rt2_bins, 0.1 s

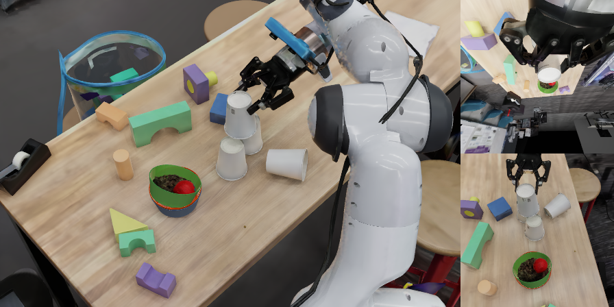R 558 -142 183, 1 92 -39, -100 1 0, 59. Camera -187 394 1130, 52 -35 -78, -56 -83 0

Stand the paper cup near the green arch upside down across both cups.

0 127 127 125 131 127 128 90
